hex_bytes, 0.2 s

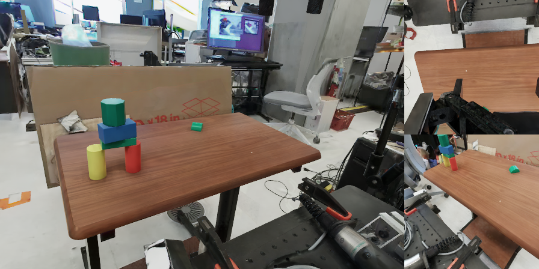R 123 -27 384, 8 99 12, -88 13 -46, 84. Camera 273, 4 40 92, 100 -9 0

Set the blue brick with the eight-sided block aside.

7729108727D28047A8000
